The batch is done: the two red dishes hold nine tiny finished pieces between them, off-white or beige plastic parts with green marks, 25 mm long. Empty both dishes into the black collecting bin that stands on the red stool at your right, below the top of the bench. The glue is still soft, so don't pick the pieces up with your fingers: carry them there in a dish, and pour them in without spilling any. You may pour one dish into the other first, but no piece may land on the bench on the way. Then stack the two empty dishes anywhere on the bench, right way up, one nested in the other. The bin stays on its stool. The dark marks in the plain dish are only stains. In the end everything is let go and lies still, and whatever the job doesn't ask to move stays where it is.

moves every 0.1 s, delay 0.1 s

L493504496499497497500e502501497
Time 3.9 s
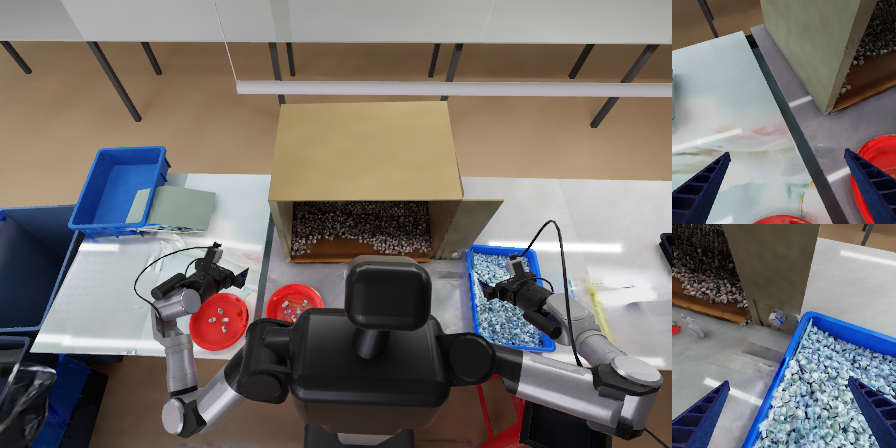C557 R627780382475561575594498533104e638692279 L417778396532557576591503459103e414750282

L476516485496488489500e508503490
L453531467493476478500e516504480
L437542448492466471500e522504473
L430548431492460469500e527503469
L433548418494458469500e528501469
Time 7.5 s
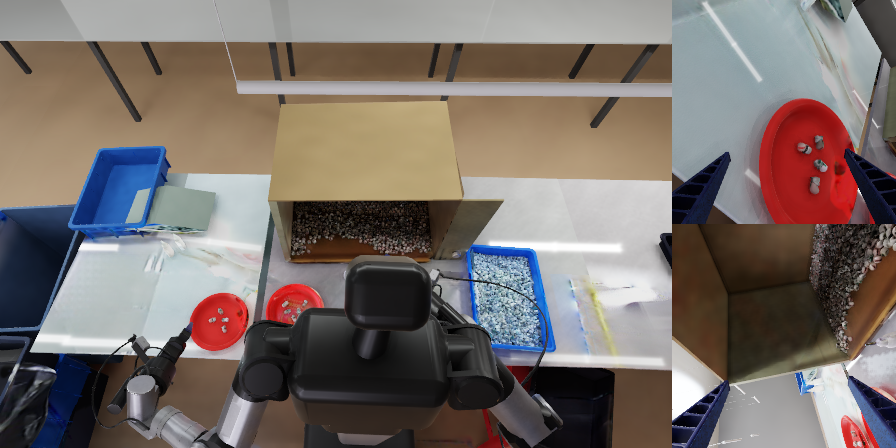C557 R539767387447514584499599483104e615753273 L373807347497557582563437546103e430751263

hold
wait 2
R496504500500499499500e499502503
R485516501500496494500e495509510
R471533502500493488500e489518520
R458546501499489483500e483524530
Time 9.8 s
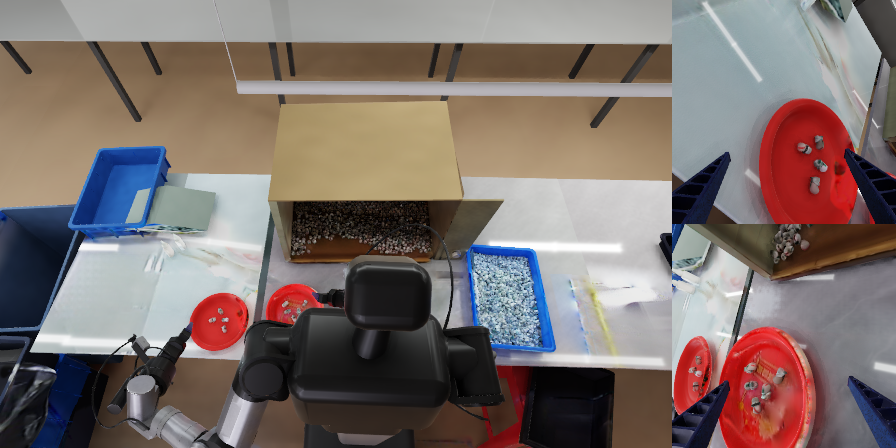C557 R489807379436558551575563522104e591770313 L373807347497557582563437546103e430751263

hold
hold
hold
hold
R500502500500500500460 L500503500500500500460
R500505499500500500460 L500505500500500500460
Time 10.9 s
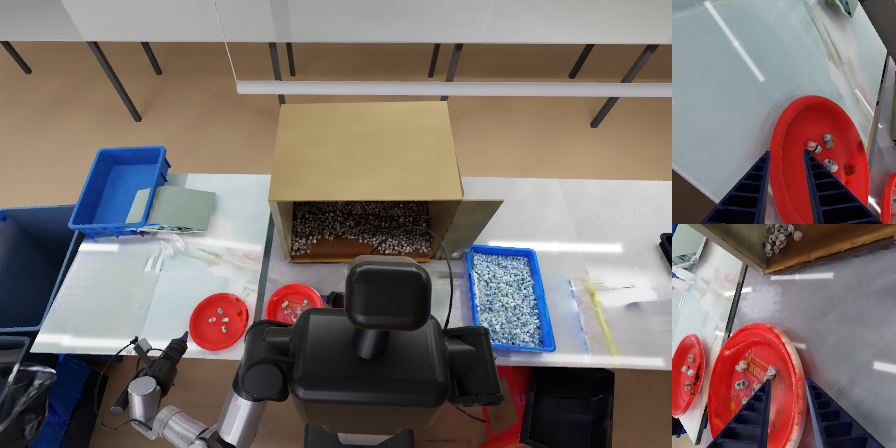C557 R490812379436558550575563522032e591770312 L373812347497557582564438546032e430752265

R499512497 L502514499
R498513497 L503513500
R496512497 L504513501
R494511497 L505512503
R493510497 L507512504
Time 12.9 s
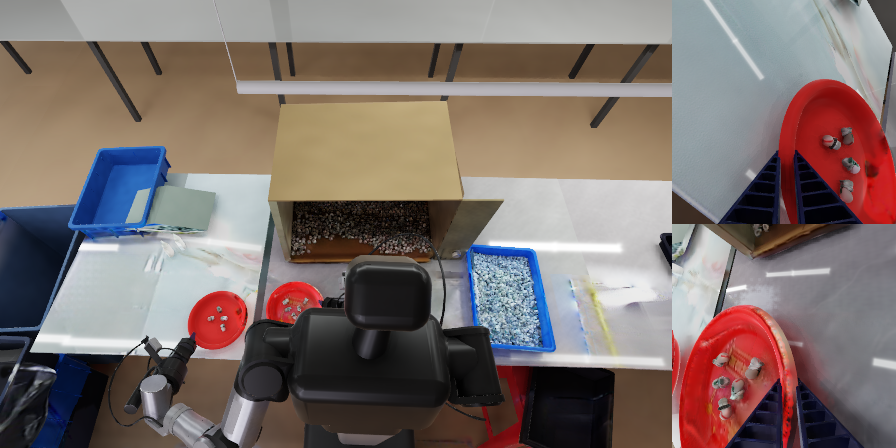C557 R485820378438560551576562521013e588771313 L377818349496557582563438546013e433755266

R496481503 L500485501
R496480504 L499485501
R496480504 L498485500
R496480504 L499485500
R496486502 L499491500
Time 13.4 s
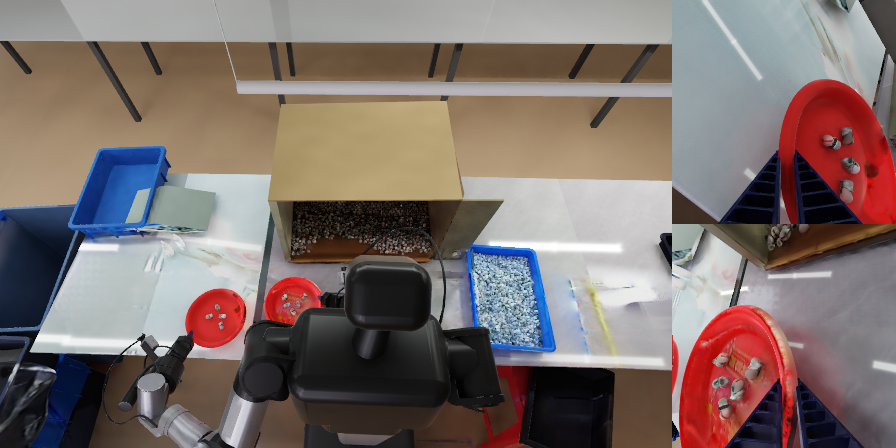C557 R485813379438560551576561521013e588770316 L377812349497557582563438546013e432752263

R497491501 L499496500
R497494500 L499498500
R497494500 L499499500
R497494500
R497494500 L499499500
R498496500
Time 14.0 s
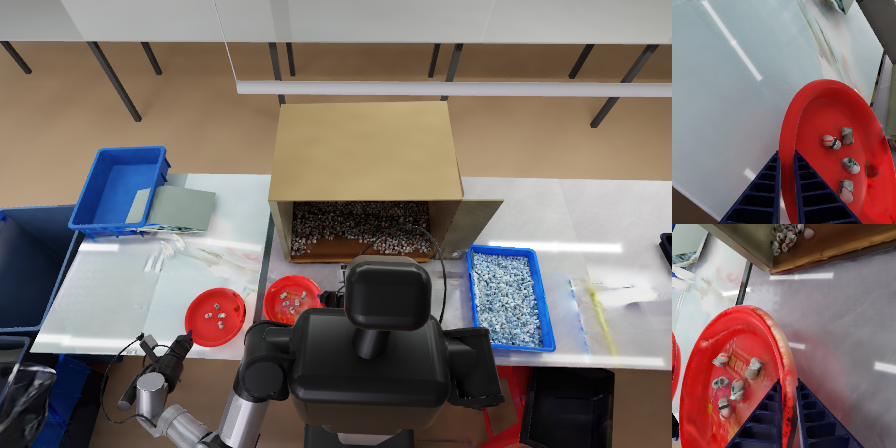C557 R484811380437559551576562522013e588770317 L377810349497557582563438546013e432751262

R499498500
R499498500
hold
hold
hold
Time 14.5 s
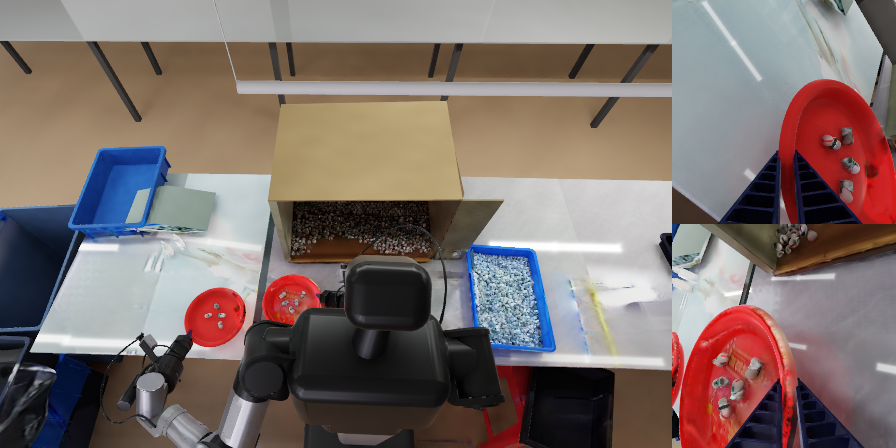C557 R484810380437559551575562522013e588770317 L377810349497557582564438546013e432751262

hold
L499499501e498499500
L499498502498500501490e497496498
L500496503495500502490e496494496
L501493506493501504490e496491494
L502489510494501505490e494488493
L504486513494501506490e494486492
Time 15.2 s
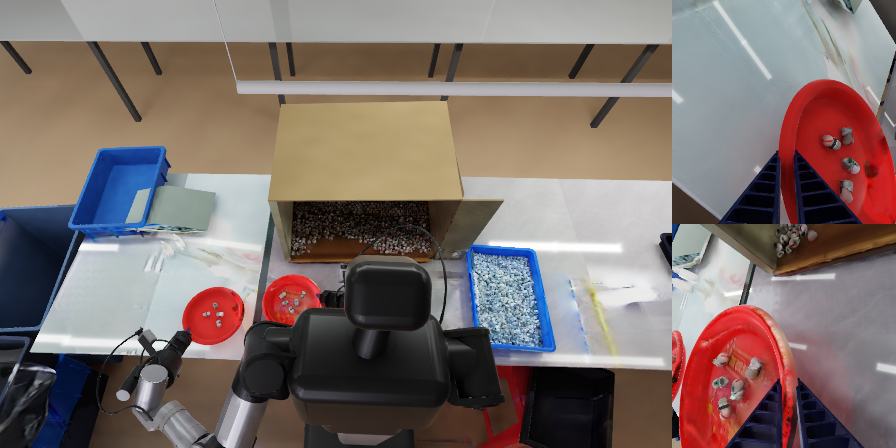C557 R484810380437559551575562522013e588770317 L376807351493563578566444551013e431747260

L508483516495501508490e493484491
L513477522497502508490e493482491
L520475524499503508490e492481491
L526472527501504508490e493480492
L535471528503505505490e493481493
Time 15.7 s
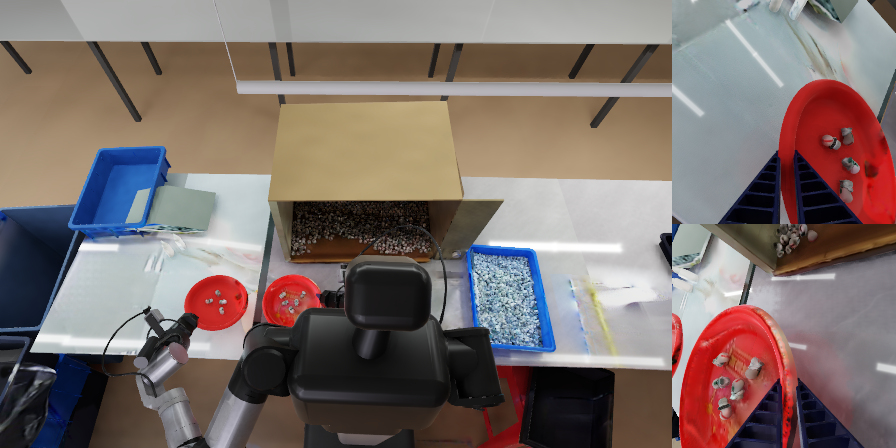C557 R484810380437559551575562522013e588770317 L381796361484565574573457553013e427738256

L541469529506506504490e494481494
L546470526507506502490e495482494
L549472523507507500490e495483495
L547475519506507500490e495485497
L541479514505506499490e496488498
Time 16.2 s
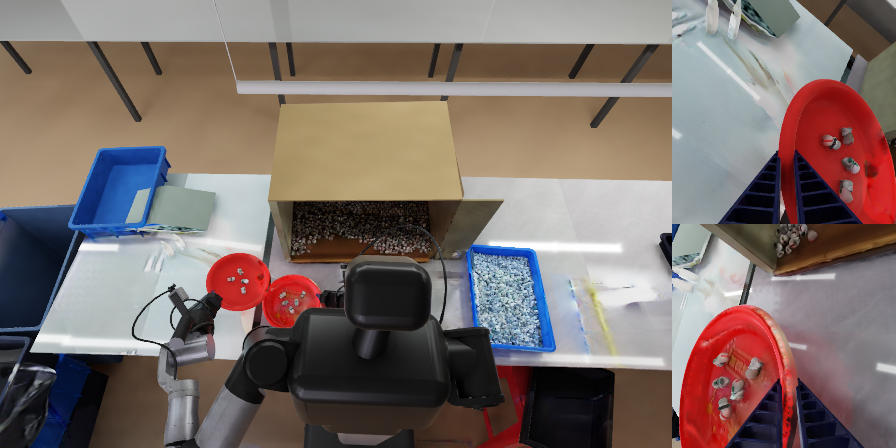C557 R484810380437559551575562522013e588770317 L402781373489556582579455541013e424729253

L533484510504505498490e498492498
L520491506503503498490e499495499
L509497502e500498500
L503500500
hold
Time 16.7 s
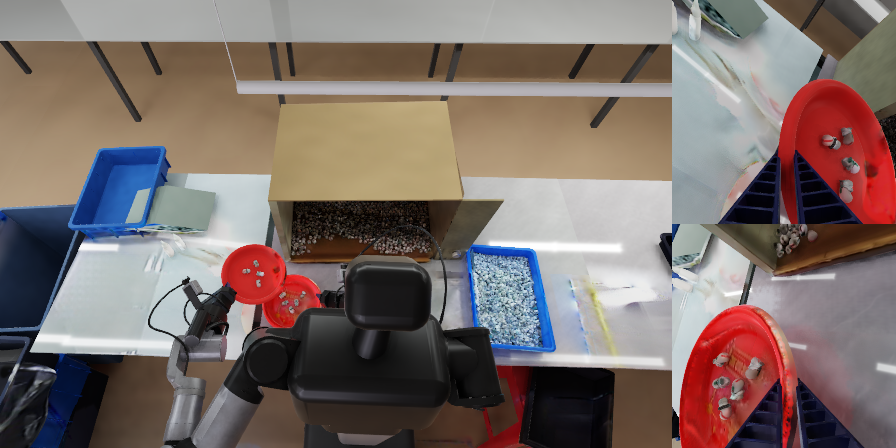C557 R484810380437559551575562522013e588770317 L413775376495551586580451534013e423726252

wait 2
L502502501501501503490
L503503502502502506490
L507504504504503511490
L509505505506505515490
L512504505507505515490
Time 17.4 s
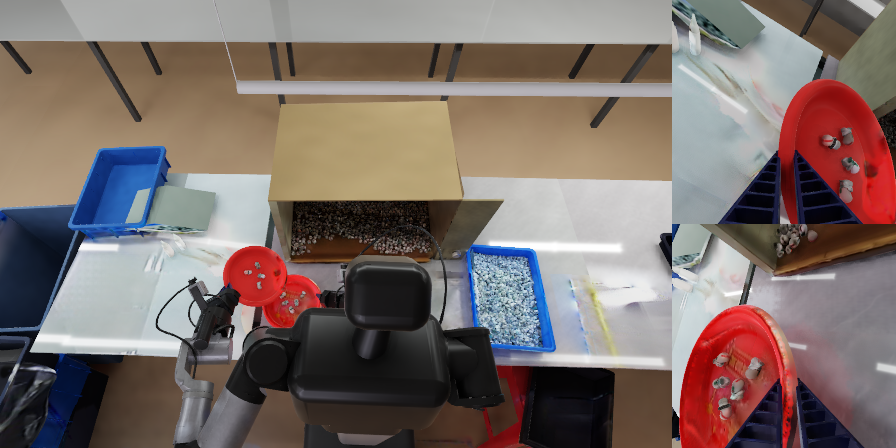C557 R484810380437559551575562522013e588770317 L415776377492546588588462528013e427731251

L510503504506505515490
L512499504507505515490
L513496503507505516490
L513494501506505513490
L512492500506504511490
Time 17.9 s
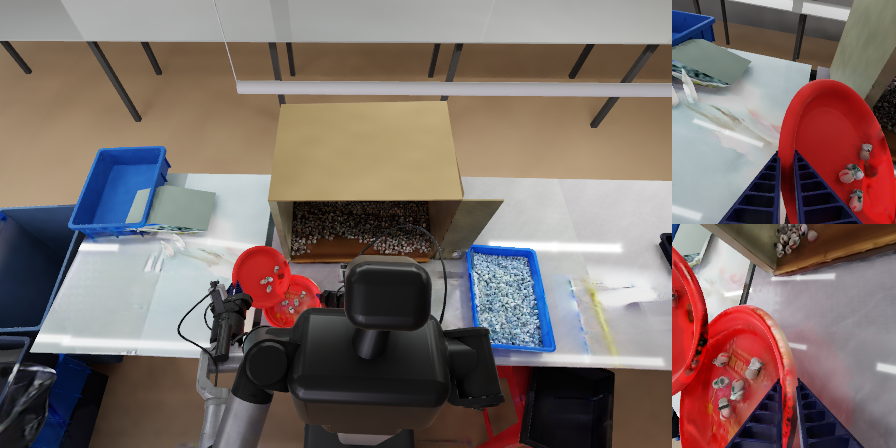C557 R484810380437559551575562522013e588770317 L421775379489531595598487515013e437737249

L510493499505503510490
L510493499505504509490
L510492499505504509490
L511493498505504510490
L507496498503502505490
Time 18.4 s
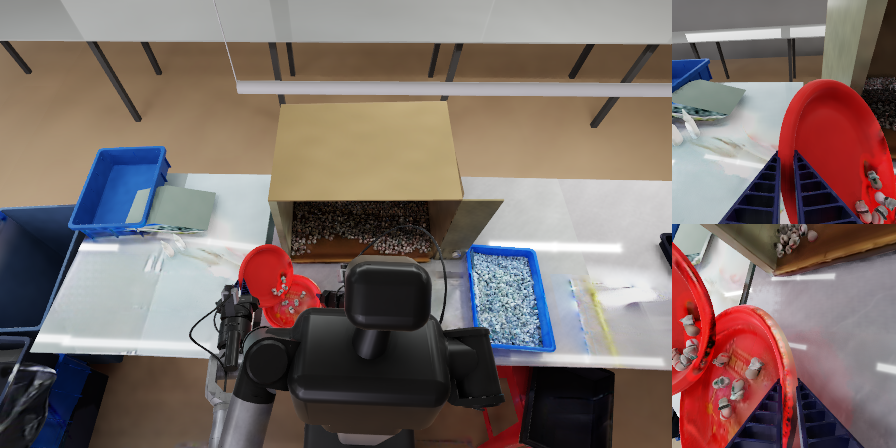C557 R484810380437559551575562522013e588770317 L426771379492518598600505507013e442737247

L507497497503502505490
L510493497505503508490
L511493497506504509490
L506497498503503506490
L507498496503502505490
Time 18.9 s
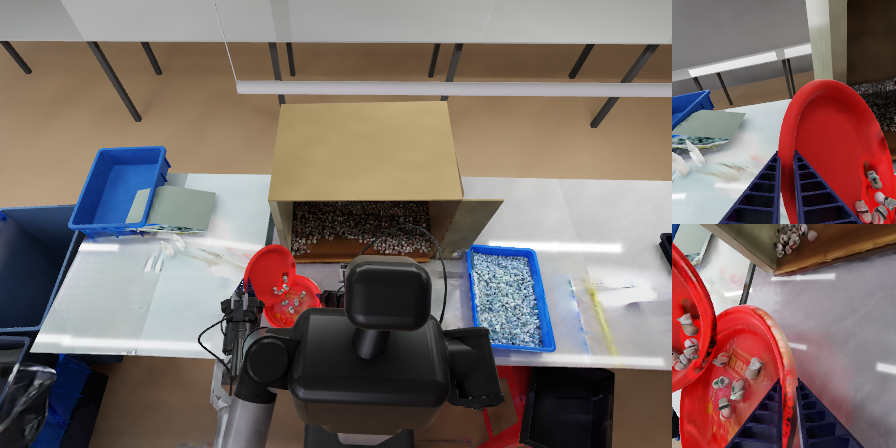C557 R484810380437559551575562522013e588770317 L431767377496509600598517503013e444736245

L511495495506504508490
L511496494507504509490
L511497493506505509490
L512497492507505509490
L511498493507505509490
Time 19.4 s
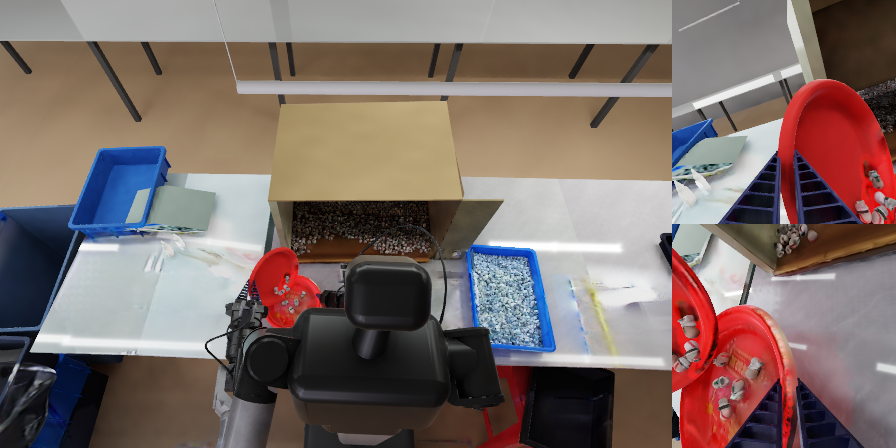C557 R484810380437559551575562522013e588770317 L437764374503496600595532498013e445735245

L510499493507504508490
L511498492507505509490
L511498492507505508490
L511499492508505508490
L511499492508505508490
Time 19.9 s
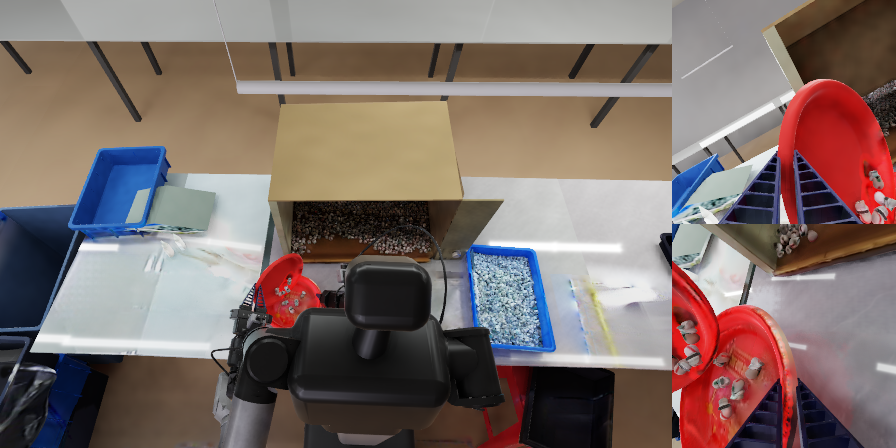C557 R484810380437559551575562522013e588770317 L442763370514483598588547496013e445737245

L510499492507505508490e490502504
L511499492507505508490e489502504
L512499491508505508490
L511499492507505508490
L508500494506504506490
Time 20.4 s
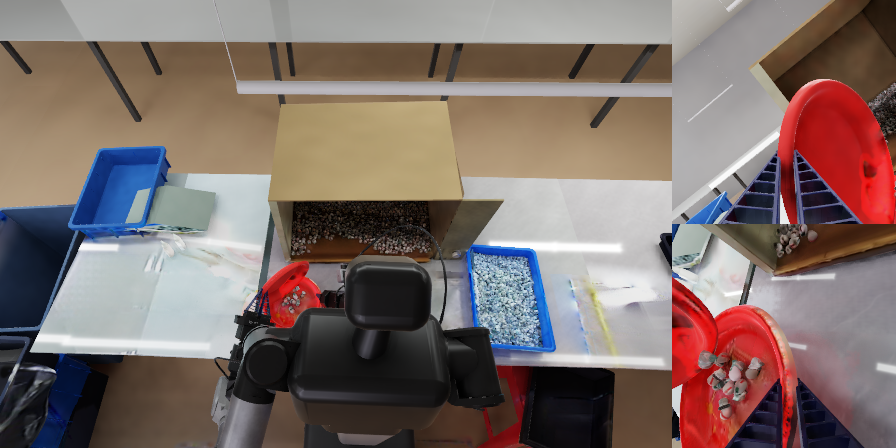C557 R484810380437559551575562522013e588770317 L448761365526472592579561496013e442739248

L507500495505503506490
L502494499501501502490
L498488503498499498490
L498489502
L498490502498499498490
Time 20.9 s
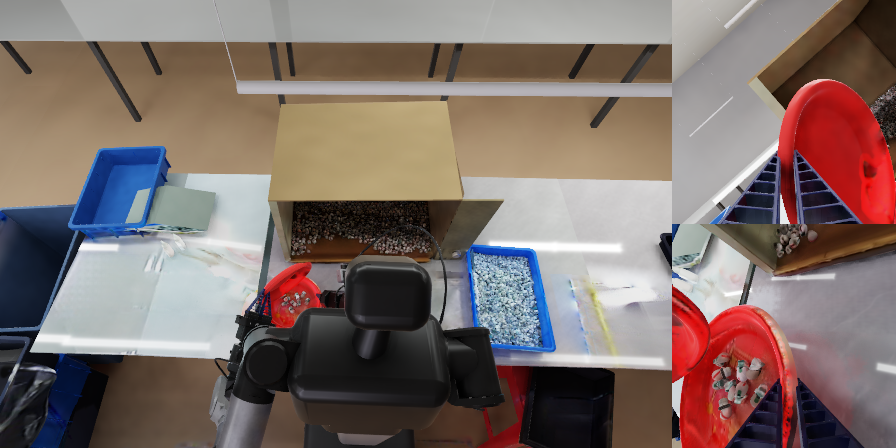C557 R484810380437559551575562522013e588770317 L450759364530470591577564496013e441738247

L496488504497498498490
L497486504497498498490
L497486503497498497490
L498487503498498498490
L499493502e496493498
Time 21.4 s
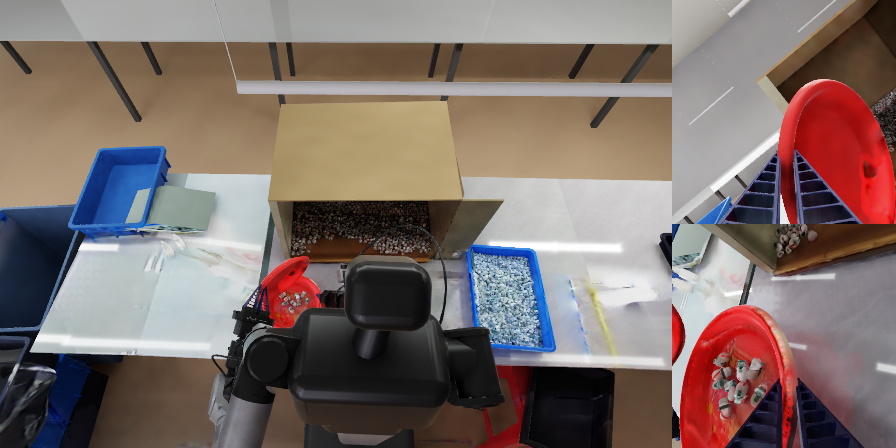C557 R484810380437559551575562522013e588770317 L448752366525473593579561496013e442734245

L499498500e495496500
hold
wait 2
R502501499e502500498
R508504497498500501490e507500494
R517509494496500503490e516499487
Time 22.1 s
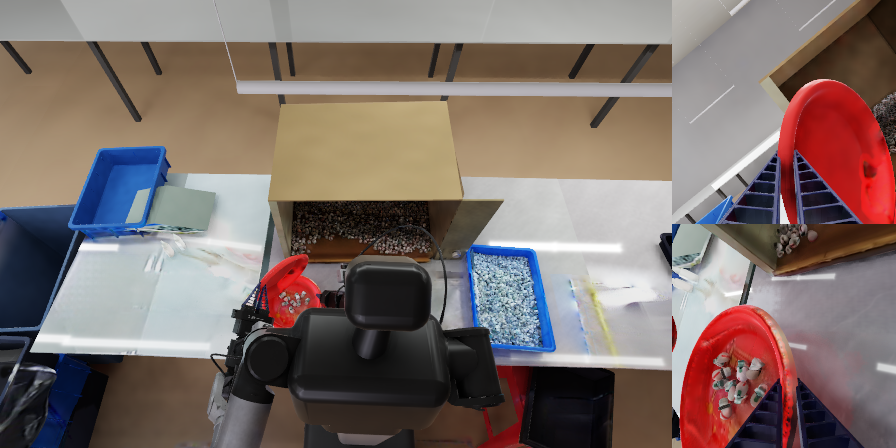C557 R484810379437559550575563522013e589770316 L448751366525474593580560496013e441732245

R526512492495501504490e523498480
R534513489495502505490e528496474
R541511487495503506490e533492468
R549509486495505506490e536487463
R554505486496506507490e538481460
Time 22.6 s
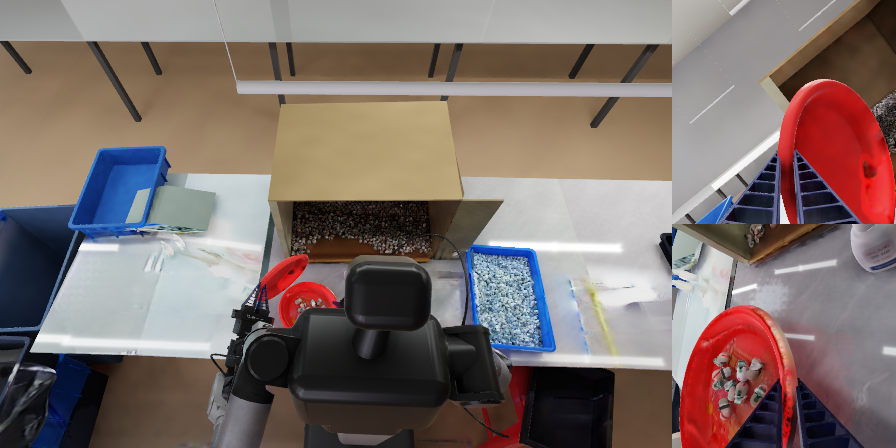C557 R500815373432556547569571514013e602766303 L448751366525474593580560496013e441732245

R559500485497507506490e539474458
R565496485498509505490e539467457
R567490486500510504490e537459458
R569486487502511502490e535453462
R567481488503512501490e532447468
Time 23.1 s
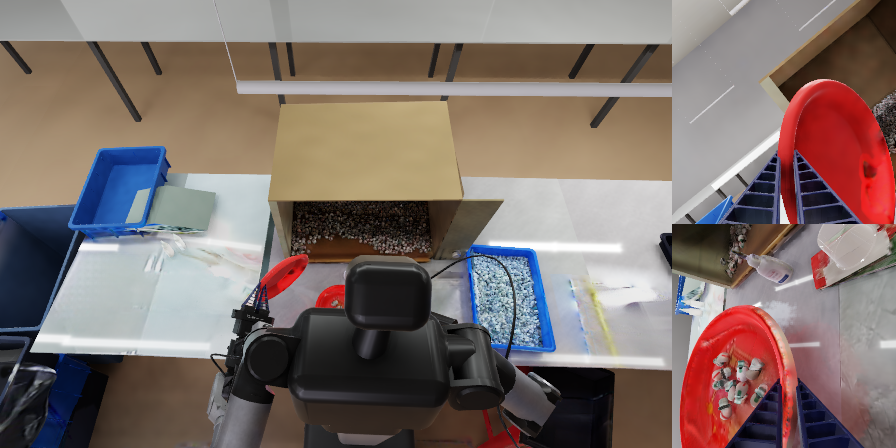C557 R533813365434550557562578503013e621750282 L448751366525474593580560496013e441732245

R565479489502511499490e528444475
R560478491502510496490e523443483
R556478493503510494490e520443491
R548479493503508494490e516445499
R542483494501508493490e514448508
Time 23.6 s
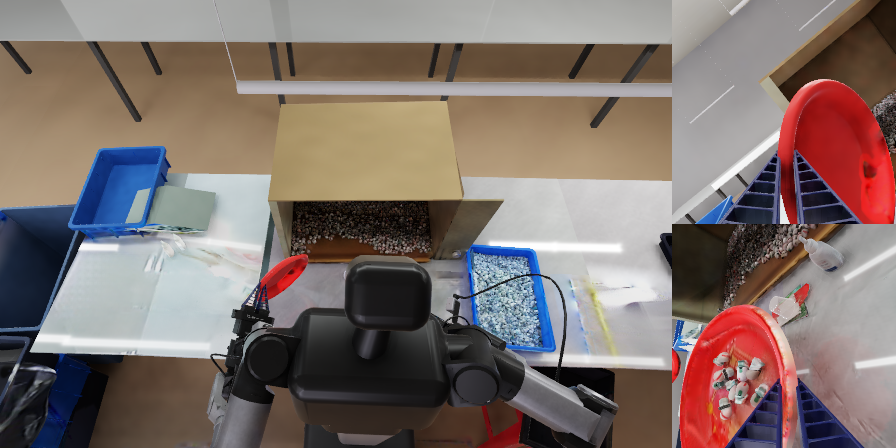C557 R562802360448549570565576496013e633724271 L448751366525474593580560496013e441732245

R536487495499507492490e510455511
R529490495498505493490e507461513
R523492496499504494490e505468516
R518495495499503494490e504475516
R513498495498502495490e502481514
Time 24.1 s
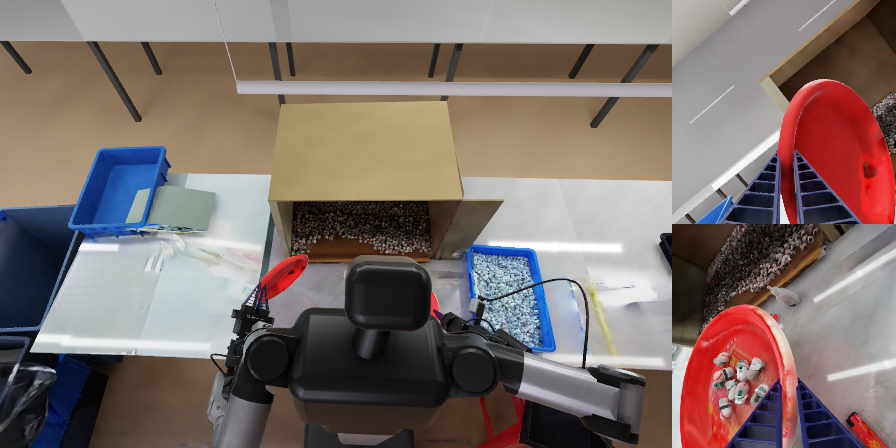C557 R581795358464555575574566486013e638701278 L448751366525474593580560496013e441732245

R508500496498502496490e501487511
R504500497e501493507
R501500498e500497502
hold
hold
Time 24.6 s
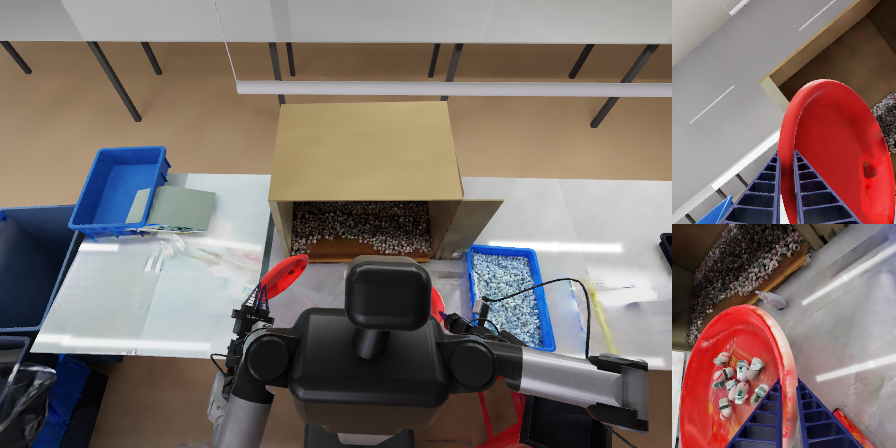C557 R585795357469558575576563483013e639696281 L448751366525474593580560496013e441732245

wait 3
R501500500e500500500
R504499503501502501490e499502495
R509498508502504502490e498505488
R516499512502506502490e496508482
R524498514503508502490e494509477
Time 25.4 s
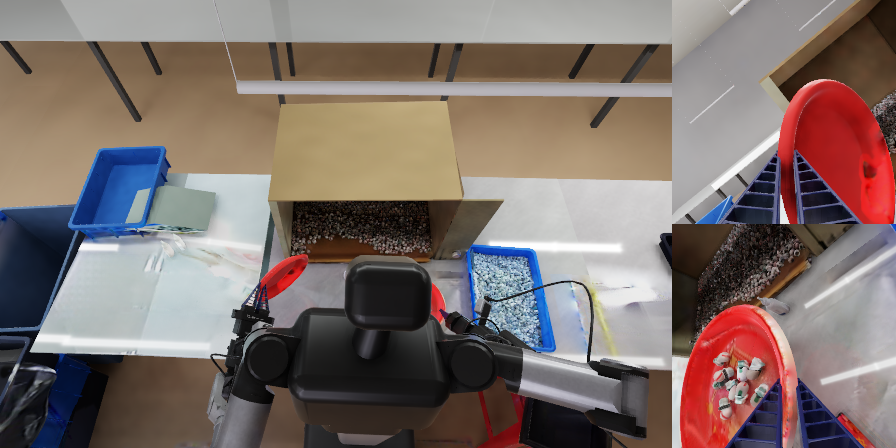C557 R586794359470556577574565482013e638698278 L448751366525474593580560496013e441732245

R532498514503510502490e491511473
R541500513502512502490e488512469
R550500511502515501490e485514467
R560501506501518500490e481514465
R569502499500520500490e477514465
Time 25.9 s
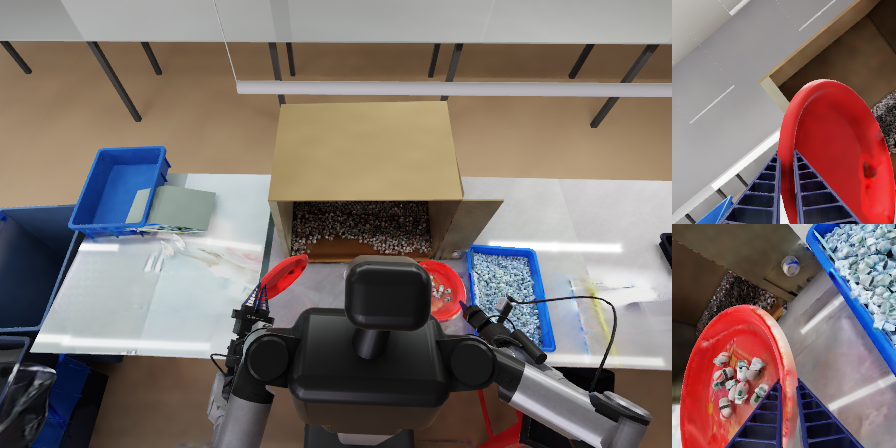C557 R602792364482551584566570471013e632703265 L448751366525474593580560496013e441732245

R579503490499522499490e474514465
R587504478497525498490e470514466
R592504464496529498490e467514467
R594503450496531499490e465512470
R597502434496534498490e463511473
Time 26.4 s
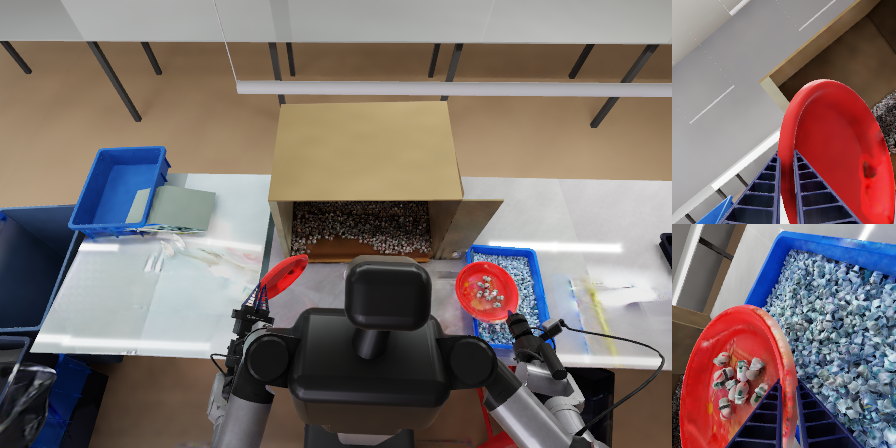C557 R640793355517554583547569445013e617712247 L448751366525474593580560496013e441732245

R590501421496535499490e462510476
R578499413496534499490e463509480
R567497405496534499490e464508484
R554495403497532499490e465507487
R541494406498529499490e469506490
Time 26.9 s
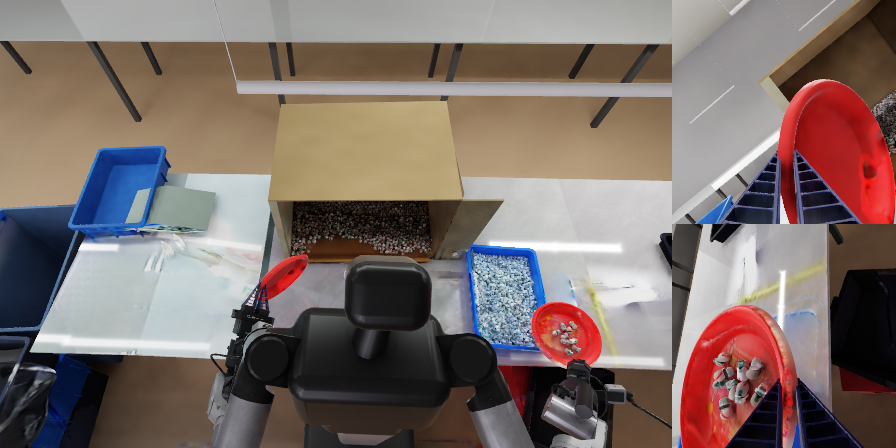C557 R683794308564559550501564423013e595717235 L448751366525474593580560496013e441732245

R530494414498526499490e473504493
R520494427498522499490e478503495
R512494445499516499490e484502497
R507496466499509499490e491501498
R504499485499504499490e497500499
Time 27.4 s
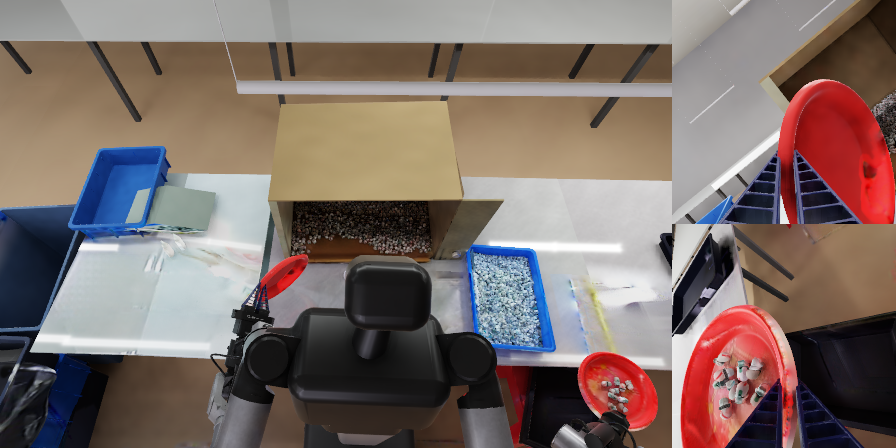C557 R693791272578559521473563427013e583720233 L448751366525474593580560496013e441732245

R502500494
R500500497
R501500497
R501500498
R501500498
R501500498
R501500498
hold
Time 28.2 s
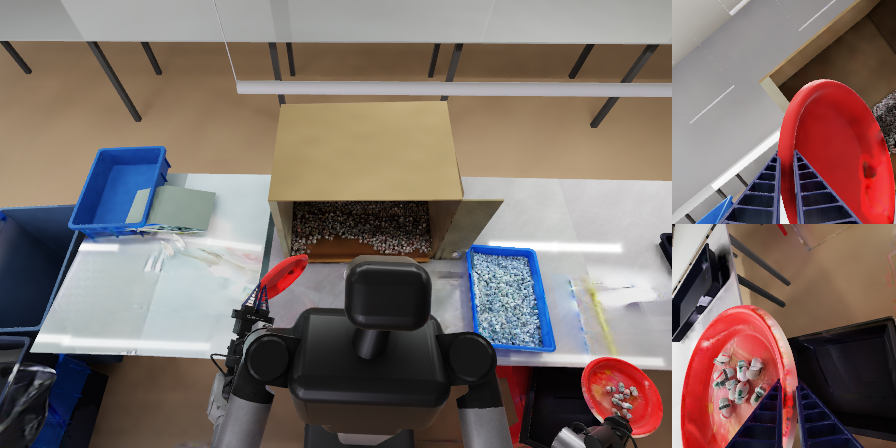C557 R693791270579558519471562427013e583720233 L448751366525474593580560496013e441732244

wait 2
R501502500496499500490 L500504500498500497490
R502504500493498501490 L499508500496499495490
R502506504490496501490 L499512500495499494490
R503508504487495500490 L499513500495499492490
R502507506489495500490 L498514500494498493490
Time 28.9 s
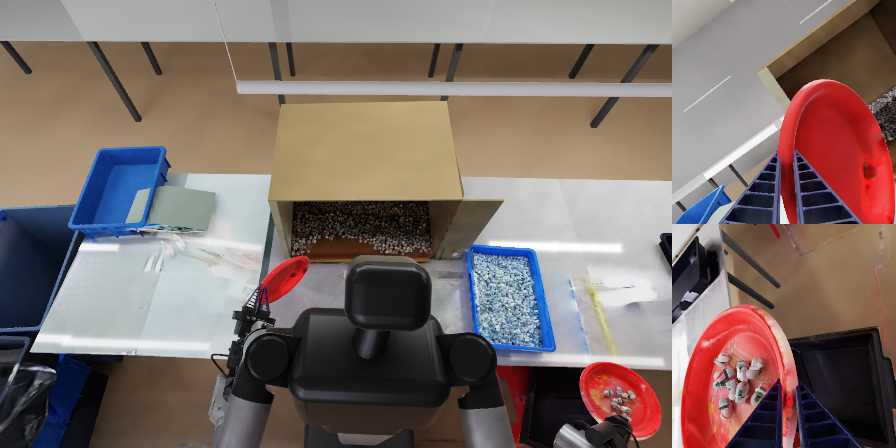C557 R694793268578562513472552419013e585720233 L448755366522477595584554494013e441731244

R501506508489495501490 L498514499494498493490
R501508506487495501490 L499513499494498492490
R501508508489494501490 L499513500494498492490
R500508507489495501490 L499513500495499492490
R501508504487495500490 L498514499495499492490
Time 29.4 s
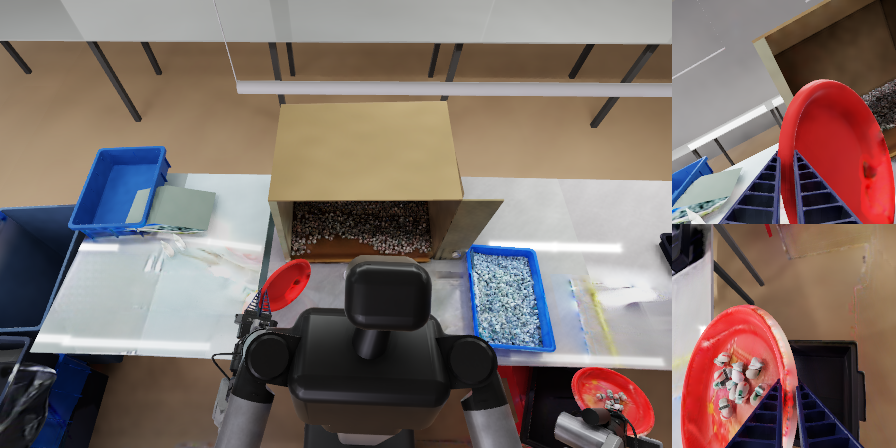C557 R696797268576565504478531408013e591722235 L447762366516486598590542491013e442730243

R501508507489495500490 L498514499494498492490
R501508507489495501490 L499513500494498492490
R501509505488495501490 L499513500494498492490
R501509504488495500490 L499513500494499492490
R501510502488496500490 L500513499494499492490
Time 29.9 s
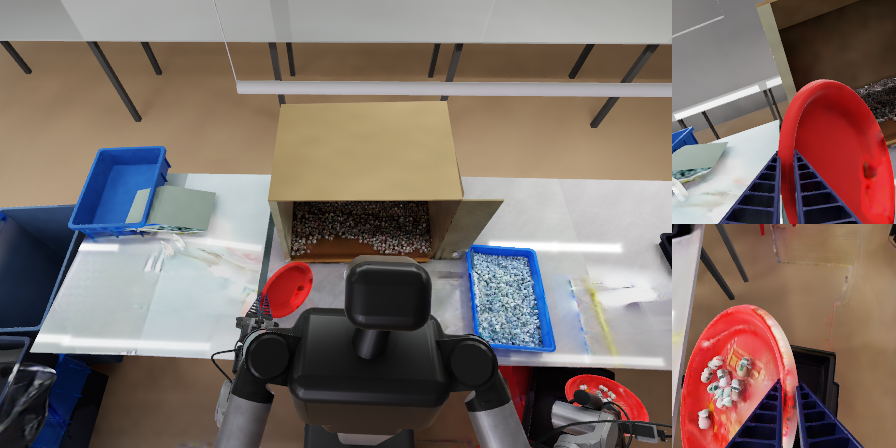C557 R697800269575566495486510401013e597724238 L446769365512495599596527490013e442729243

R502510501487496499490 L499513499494498492490
R502508501488496499490 L499512500494498492490
R501509502488496500490 L500513500494499492490
R502509501487495499490 L500514499494499491490
R502510502489496499490 L499513499494498492490
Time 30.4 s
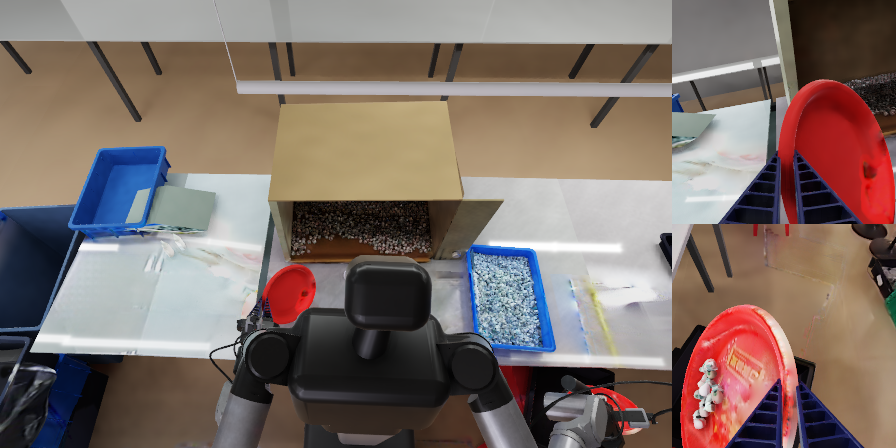C557 R699804270577563486493487401013e603727241 L445776365509505599599512490013e441728243

R501510501488496499490 L499513500494498492490
R502509502487495498490 L499513500494498491490
R501509501488496498490 L500512500494499492490
R502509501488497498490 L500511500494499492490
R502510501487496498490 L499512501494498491490
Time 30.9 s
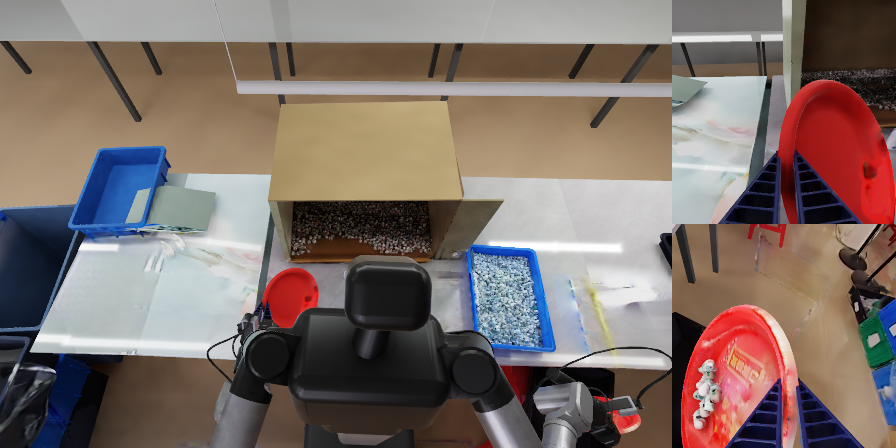C557 R701808270580556478499465406013e607732246 L444784364507516598600496493013e439728244

R502509501488496498490 L499512501495499492490
R501509500488496498490 L499512501495499492490
R502509501488496497490 L499514500493498492490
R502509501489496497490 L499512500494498492490
R502509501488496497490 L499511501495499492490
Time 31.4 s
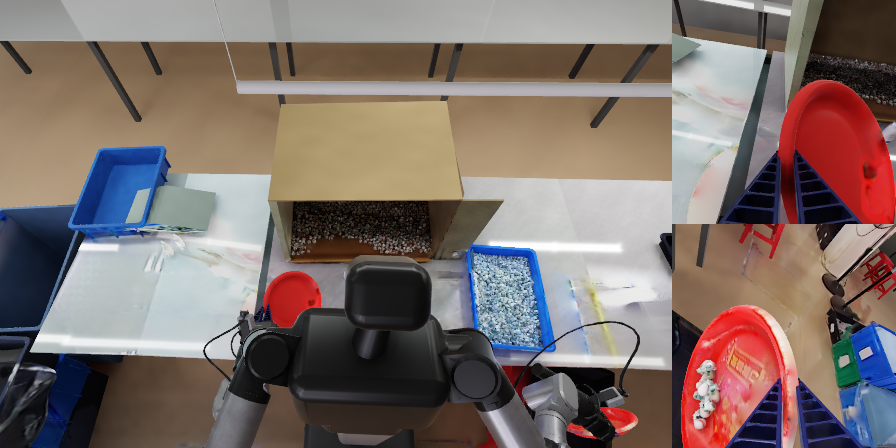C557 R702812270584547473504445416013e610738252 L444791364507527596598480498013e436728245

R502509501487496497490 L498513500494499492490
R501509501488496497490 L498512500494499493490
R502508500488496496490 L498512500494498493490
R502509500487496496490 L498513500494498492490
R501509501488497496490 L499512501495499492490
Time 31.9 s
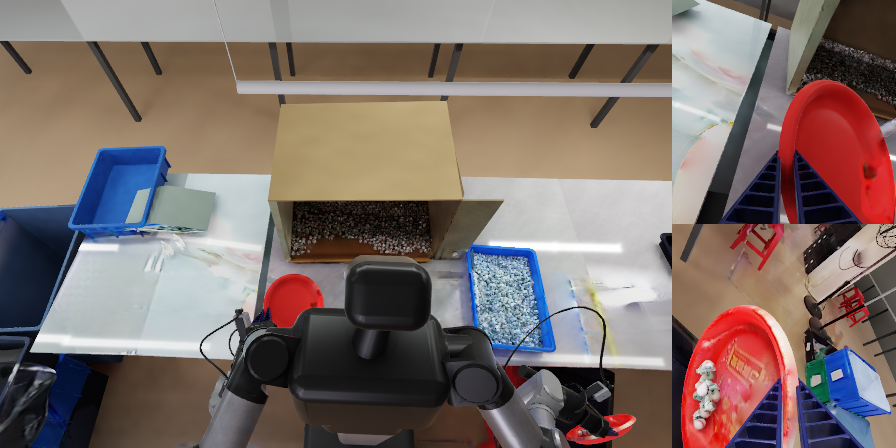C557 R704816270589535470505428431013e611745258 L443798364509537592594466504013e432728247

R501509500489497496490 L498513501495499493490
R502509500488496496490 L498514500494498492490
R502508500488496496490 L498513500494498493490
R501507500491497496490 L498512500495499493490
R500506500493498497490 L498513500494499492490
